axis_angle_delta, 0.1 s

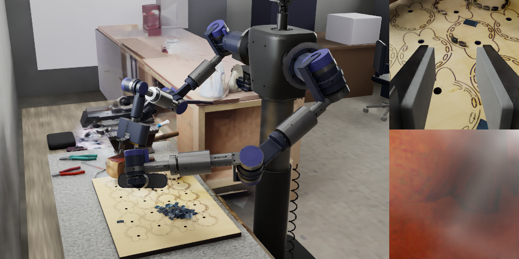R 594 -92 100, 29 16 -94, 49 -87 0, 77. L 573 192 135, -31 -84 -44, -94 35 0, 22. Camera 926 1683 889, -32 -88 -34, -94 34 0

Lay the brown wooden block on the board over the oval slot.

right position: -2.9 3.8 0.3; rotation: 0.04 -0.03 1.00 10.0; gripper: 6.6
left position: 0.2 0.2 0.0; rotation: -0.31 -0.94 -0.17 0.1; gripper: 2.1
